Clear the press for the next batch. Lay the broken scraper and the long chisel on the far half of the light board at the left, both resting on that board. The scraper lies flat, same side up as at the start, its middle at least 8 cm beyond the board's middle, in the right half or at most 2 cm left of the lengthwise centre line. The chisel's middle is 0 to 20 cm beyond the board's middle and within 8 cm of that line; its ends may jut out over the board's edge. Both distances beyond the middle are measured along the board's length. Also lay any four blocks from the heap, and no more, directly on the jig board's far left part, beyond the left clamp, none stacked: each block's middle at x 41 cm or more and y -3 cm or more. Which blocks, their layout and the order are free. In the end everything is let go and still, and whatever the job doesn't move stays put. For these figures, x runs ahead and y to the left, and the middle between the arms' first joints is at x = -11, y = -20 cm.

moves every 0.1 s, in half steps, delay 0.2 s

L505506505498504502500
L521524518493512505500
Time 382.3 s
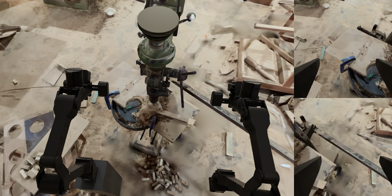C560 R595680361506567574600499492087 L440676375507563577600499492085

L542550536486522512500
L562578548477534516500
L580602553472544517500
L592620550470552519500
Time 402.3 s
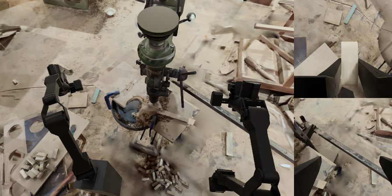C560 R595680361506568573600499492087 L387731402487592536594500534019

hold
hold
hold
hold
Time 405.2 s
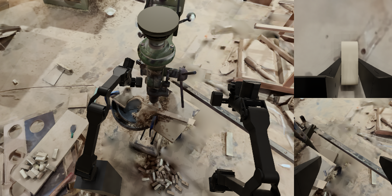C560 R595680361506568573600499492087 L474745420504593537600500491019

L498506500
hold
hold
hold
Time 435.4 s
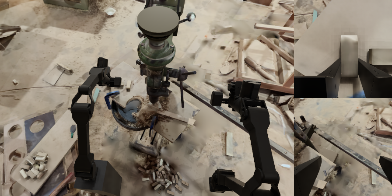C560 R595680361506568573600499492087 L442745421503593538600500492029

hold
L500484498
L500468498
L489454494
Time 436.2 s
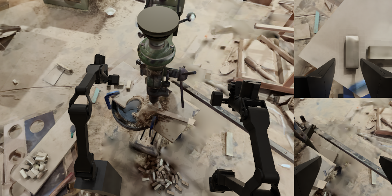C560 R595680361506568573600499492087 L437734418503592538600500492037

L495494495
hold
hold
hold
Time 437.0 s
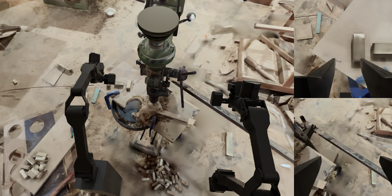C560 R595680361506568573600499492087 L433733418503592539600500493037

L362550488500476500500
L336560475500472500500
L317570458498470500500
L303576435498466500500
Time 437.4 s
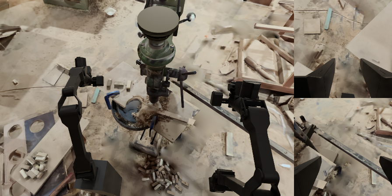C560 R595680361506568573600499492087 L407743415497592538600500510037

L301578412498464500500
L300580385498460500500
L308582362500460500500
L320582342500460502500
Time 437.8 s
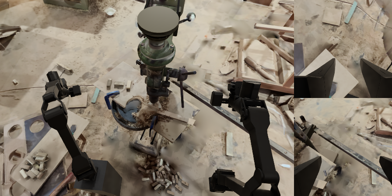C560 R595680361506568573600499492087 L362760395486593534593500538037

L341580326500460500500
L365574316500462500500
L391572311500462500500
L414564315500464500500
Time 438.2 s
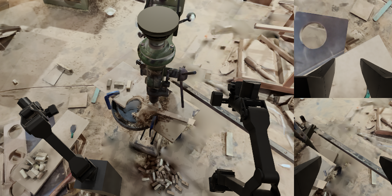C560 R595680361506568573600499492087 L335774364478593530580500559037

L439558328500468500500
L460550344500472500500
L475542363500474500500
L488536390500478500500
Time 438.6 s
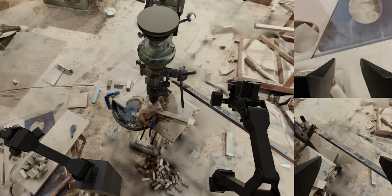C560 R595680361506568573600499492087 L321786326471593523563500578037

L494524422500486500500
L499514453500492500500
L501506484
hold
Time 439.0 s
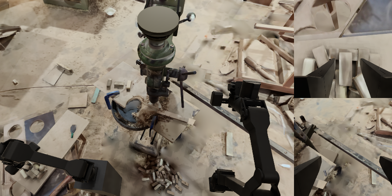C560 R595680361506568573600499492087 L319790312469593521555500583037

hold
hold
hold
hold
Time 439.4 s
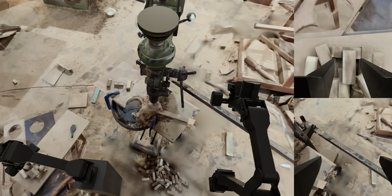C560 R595680361506568573600499492087 L319790312469593521555500583037

hold
L500504500
L500508500
L498510500
L500508502
L498508500
L498508500
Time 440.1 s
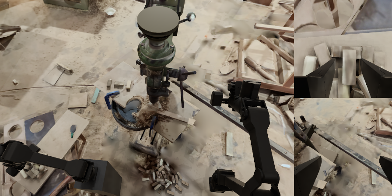C560 R595680361506568573600499492087 L320792312469593521555500583037

L498510500
L498510500
L498508500
L498506502
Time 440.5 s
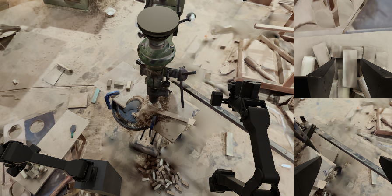C560 R595680361506568573600499492087 L320794312469593521555500583037

L496508499
L500508502
L500508500
L500508502
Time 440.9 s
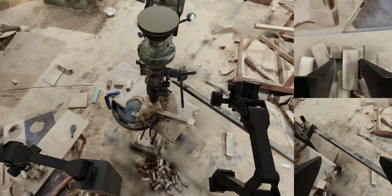C560 R595680361506568573600499492087 L320796312469593521555500583037

L498506500
hold
hold
hold
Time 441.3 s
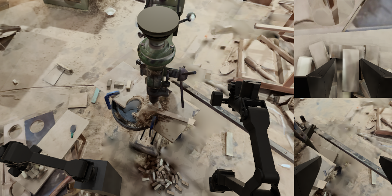C560 R595680361506568573600499492087 L320797312469593521555500583037

L496498501
hold
hold
hold
hold
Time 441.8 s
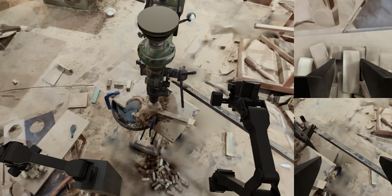C560 R595680361506568573600499492087 L319797313469593521555500583037

L500498500500500500462
L500498500500500500462
L502500500500500500477
L500500500500500500481
L497488495500500500481
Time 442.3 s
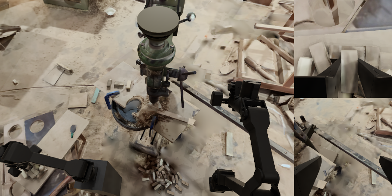C560 R595680361506568573600499492087 L319797313469593521555500583019

L492478488500500500481
L496464491
L498456500
L514442521500508500490
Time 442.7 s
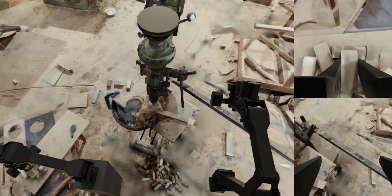C560 R595680361506568573600499492087 L319792311469593520555500584019

L528432538500514500490
L542432557502518500490
L551438564500520500490
L554438569500522500490
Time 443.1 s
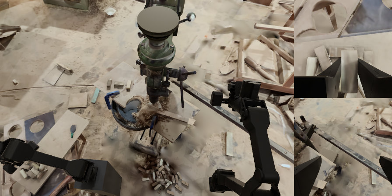C560 R595680361506568573600499492087 L324779319471593524563500578019

L554440571500522500490
L556440571500522500490
L556440571500522500490
L554438571500522500490
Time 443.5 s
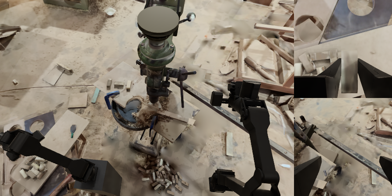C560 R595680361506568573600499492087 L335766334475593528574500567019

L554438571500520500490
L554440569500520500490
L552438571500522500490
L552438571500522500490
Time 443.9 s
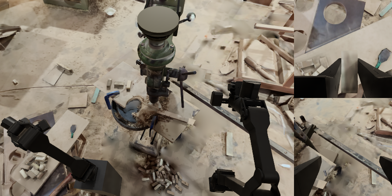C560 R595680361506568573600499492087 L346754348480593532583499555019

L554440571500520500490
L552440569500520500490
L549440566500520500490
L542448559500518500490
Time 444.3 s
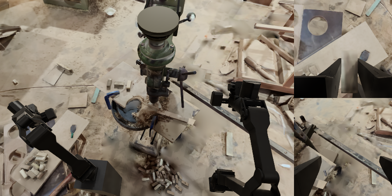C560 R595680361506568573600499492087 L356742362485593534591499542019

L538456550500514500490
L522478526500508500490
L504490509
hold
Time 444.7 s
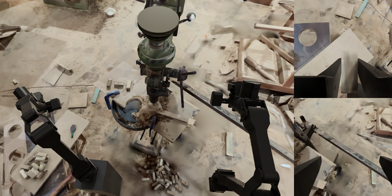C560 R595680361506568573600499492087 L362735370488593536594499535019

hold
hold
hold
L506502511
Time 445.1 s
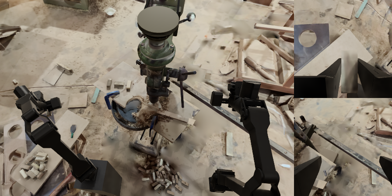C560 R595680361506568573600499492087 L361735370487593535594499535019

L522500545500506500490
L549500586500516500490
L579500623500522500490
L611504645500526500490
L642508653500528500490
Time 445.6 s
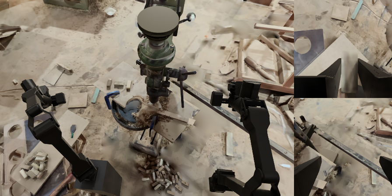C560 R595680361506568573600499492087 L370735386490593536597500526019

L668510647500530500490
L683512630500528498490
L688516604500528498490
L669516576500524500490
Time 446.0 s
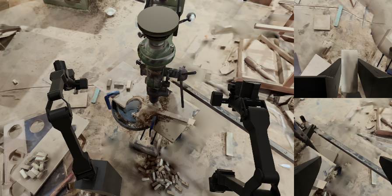C560 R595680361506568573600499492087 L403738415498593537600500505019

L637512552500518500490
L583508526500510500490
L531504510
L502502502
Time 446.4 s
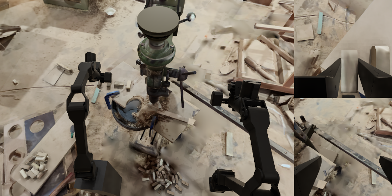C560 R595680361506568573600499492087 L431741426504593537600499491019

hold
hold
hold
hold
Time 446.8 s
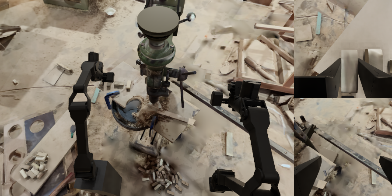C560 R595680361506568573600499492087 L431741427503593537600500492019

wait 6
L500502500
L502508500
L500508500
L502512498
L500510500
L500512498
L500512498
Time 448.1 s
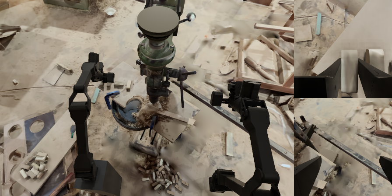C560 R595680361506568573600499492087 L431742427503593537600500492019

L500512498
L500512500
L500512500
L500508498
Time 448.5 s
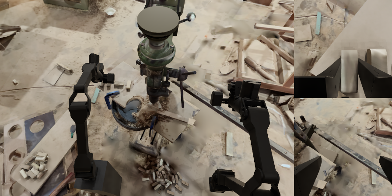C560 R595680361506568573600499492087 L431744427503593537600500492019

L498508498
L500500500
L500500500
L502504498
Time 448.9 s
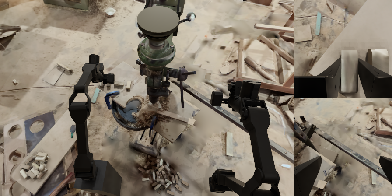C560 R595680361506568573600499492087 L431745427503593538600500492019

L498504498
hold
L498504498500500500519
L500502498500500500519
L500500498500500500518
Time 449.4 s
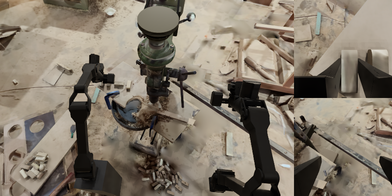C560 R595680361506568573600499492087 L431745427503593538600500492029

hold
L500482500
L500466500
L489452492
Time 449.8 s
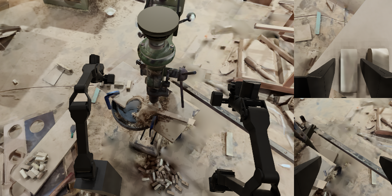C560 R595680361506568573600499492087 L431744426503593537600500492037

L477444481
L480466488
L497488495
hold
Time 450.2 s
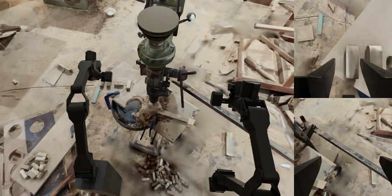C560 R595680361506568573600499492087 L427735425503593538600500492037

hold
hold
hold
hold
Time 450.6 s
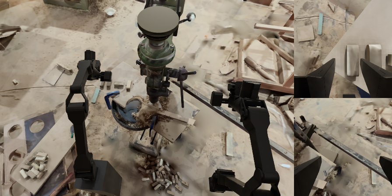C560 R595680361506568573600499492087 L428735424503593538600500491037

L492502500498498500500
L472508497498492500500
L443520489496486499500
L416530482494478497500
L387540473493468495500
L367548459493462495500
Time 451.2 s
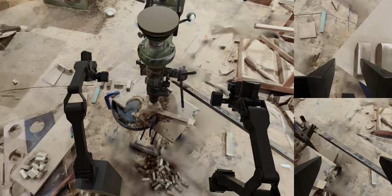C560 R595680361506568573600499492087 L418738423501593536600499500037

L350554443491456494500
L339560425489452492500
L333564404490446490500
L327568382490440490500
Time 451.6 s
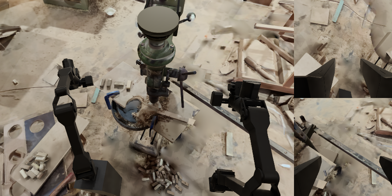C560 R595680361506568573600499492087 L389748412495596529595496530037

L333570361490438488500
L343574338490436488500
L358574321492432486500
L378574304492430486500
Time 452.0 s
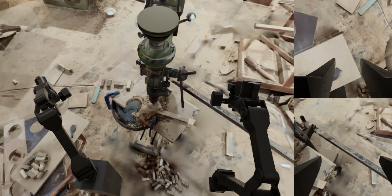C560 R595680361506568573600499492087 L356762384492598520573493568037

L400570292493430484500
L426570287493430484500
L451566283495428485500
L478564288497428485500
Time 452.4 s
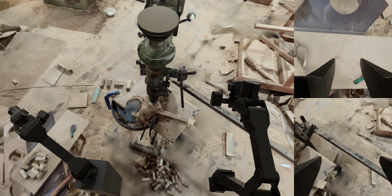C560 R595680361506568574600499492087 L334777338495599510525492597037

L504558295497430483500
L521554309499432484500
L541548326499436486500
L553542345501440486500
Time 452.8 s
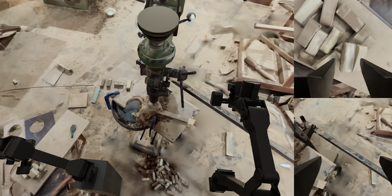C560 R595680361506568574600499492087 L335787303501600507481493598037

L566538364501444486500
L569534381502448488500
L569530401502452490500
L566524421502458490500
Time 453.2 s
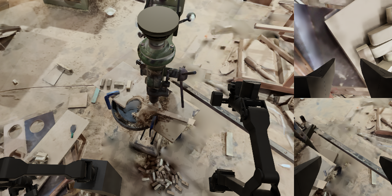C560 R595680361506568574600499492087 L349795272507599509440497580037

L556518439501466492500
L547514454501472494500
L534510470501480496500
L523506484501488496500
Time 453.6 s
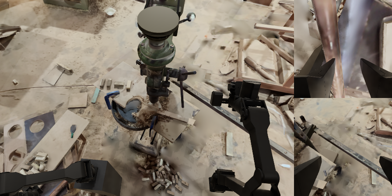C560 R595680361506568574600499492087 L358798262509599511425499566037

L509502494
hold
hold
hold
